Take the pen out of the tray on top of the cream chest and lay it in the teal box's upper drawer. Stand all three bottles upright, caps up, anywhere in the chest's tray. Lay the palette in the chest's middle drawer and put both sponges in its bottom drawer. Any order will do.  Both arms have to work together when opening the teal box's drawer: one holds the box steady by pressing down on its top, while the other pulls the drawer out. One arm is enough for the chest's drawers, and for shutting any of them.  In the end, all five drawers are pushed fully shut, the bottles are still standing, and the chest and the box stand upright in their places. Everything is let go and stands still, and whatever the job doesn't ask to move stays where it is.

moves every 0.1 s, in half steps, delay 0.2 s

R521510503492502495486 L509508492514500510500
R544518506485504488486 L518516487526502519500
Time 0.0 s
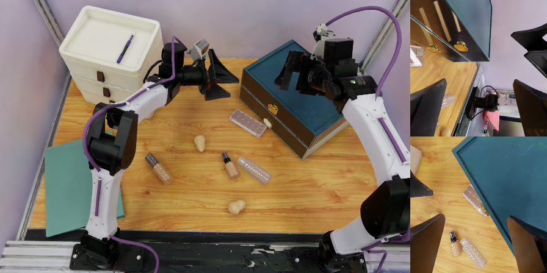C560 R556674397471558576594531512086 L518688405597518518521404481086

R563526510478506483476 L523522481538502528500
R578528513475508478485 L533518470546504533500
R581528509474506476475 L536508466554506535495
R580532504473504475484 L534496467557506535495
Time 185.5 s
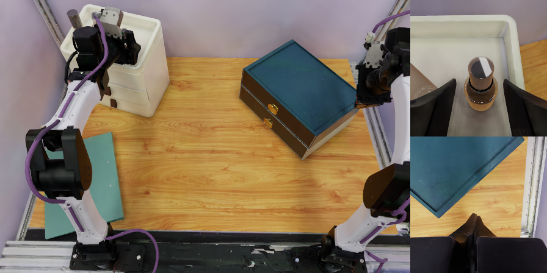C560 R599676379503588547600501493000 L440672434532521593595501467060

L473462415
L475452407504504500500
L481456406504506500500
L493478429500508500500
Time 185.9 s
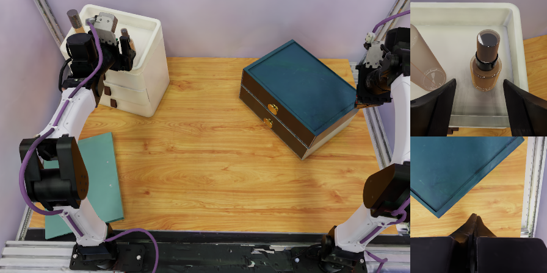C560 R599676379503588547600501493000 L436671427529522593595500470060

L496498437497508499500
L497508443494508499500
L496516441493506500500
L497504450496506500500
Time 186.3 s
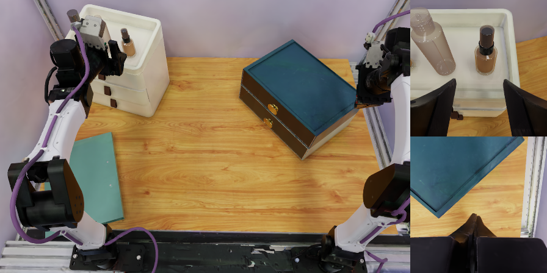C560 R599676379503588547600501493000 L433665417530518594595501470060

L500496455498506501500
L501500460498506501500
L502508461496506500500
L501508464496506500500
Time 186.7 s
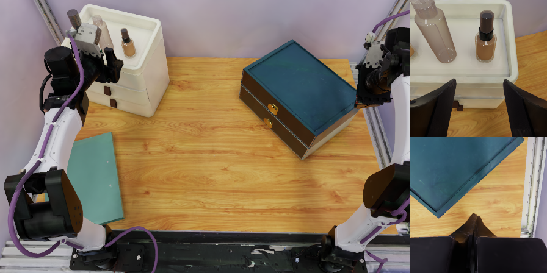C560 R599676379503588547600501493000 L431666412530519594595501470060

L501506464497506499500
L503506463497506499500
L503506463496506498500
L505504471497506499500
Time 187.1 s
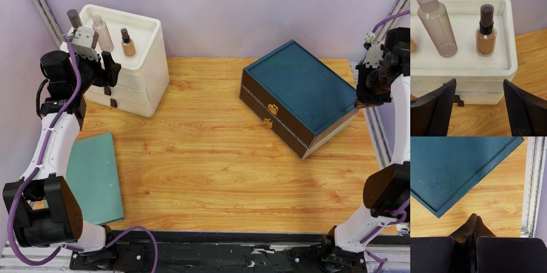C560 R599676379503588547600501493000 L430666409530519594595501470060

L507506477497506499500
L507508481496506500500
L508510483494506499500
L508508483494506499500
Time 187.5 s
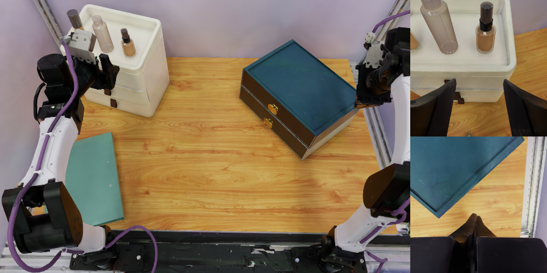C560 R599676379503588547600501493000 L429665407530519594595501469060

L507508484496504500500
L505506485
L504504488
L503502493
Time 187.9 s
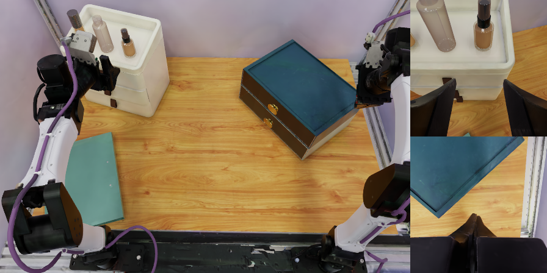C560 R599676379503588547600501493000 L430666406531520593595501468060

L502504499
L501504502
hold
hold
